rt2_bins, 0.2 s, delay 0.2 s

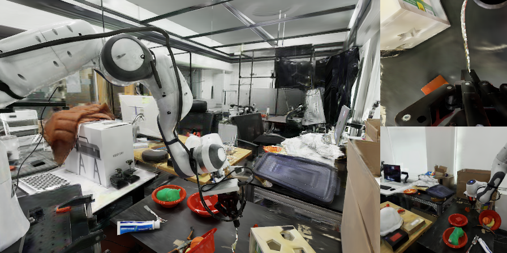R 658 -169 85, 7 -41 -91, -51 77 -39, 4. Camera 168 -564 577, 56 80 -20, 82 -57 0

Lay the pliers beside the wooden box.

0 128 126 121 127 128 128 255
